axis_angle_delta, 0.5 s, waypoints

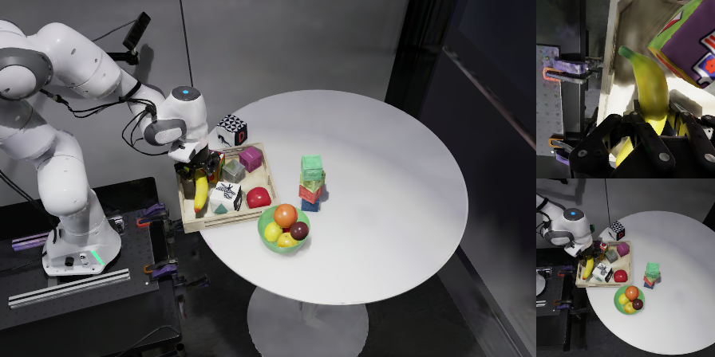R 338 87 84, 0 1 -100, 99 10 0, 34. Camera 282 -898 1222, 17 63 -76, 96 -27 0

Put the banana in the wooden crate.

position: 0.1 0.2 -0.2; rotation: -0.84 0.36 0.41 0.3; gripper: 0.0
